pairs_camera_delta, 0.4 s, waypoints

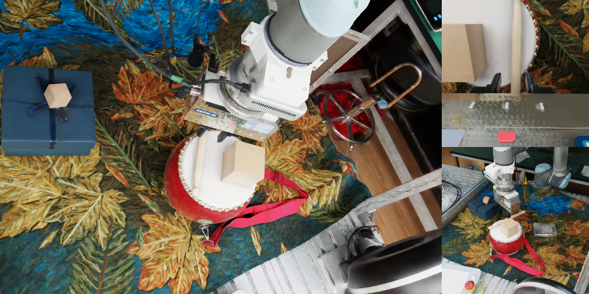R -21 -23 730, -40 40 83, -92 -25 -32, 32. Camera 761, 40 -40 -83

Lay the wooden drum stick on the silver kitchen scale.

position x=-11 y=+8 z=+24 rotation rx=+0.0 ry=-0.1 rz=+0.0 grip=-1
